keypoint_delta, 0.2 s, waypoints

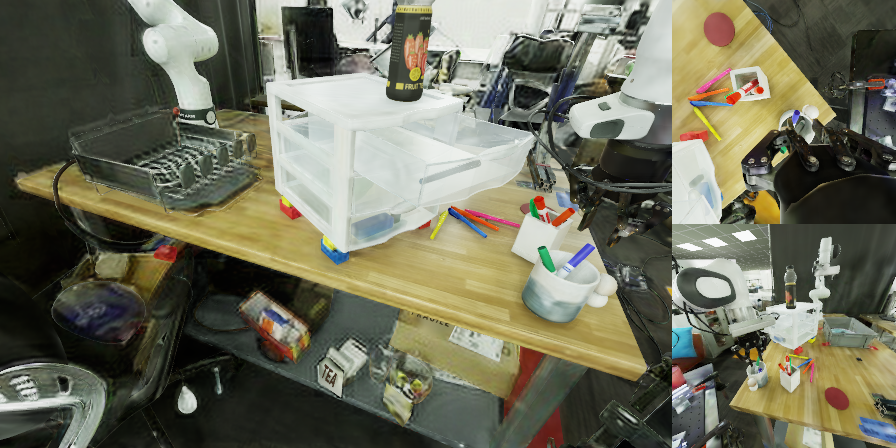R 428 290 428, 17 98 10, 45 2 -89, 35. Camera 450, 1 56 83, 100 -2 0

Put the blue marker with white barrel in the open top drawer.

R504534508503500503500500492
